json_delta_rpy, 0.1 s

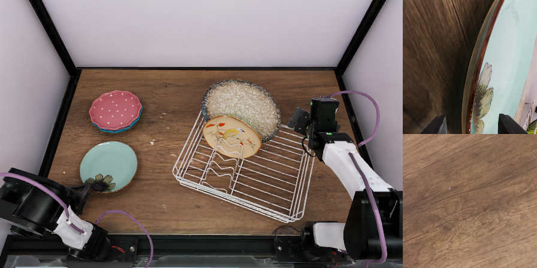R 365 -340 158, 72 -22 -66, -40 -90 -15, 88. L 178 389 33, 79 -34 -51, 48 -19 86, 29. Camera -178 7 935, 54 1 -84, 0 -100 -1

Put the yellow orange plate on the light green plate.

{"left": {"position": {"x": 0.1, "y": -1.3, "z": 9.1}, "rotation": {"roll": 1.0, "pitch": -1.1, "yaw": -1.1}, "grip": 0.42}}
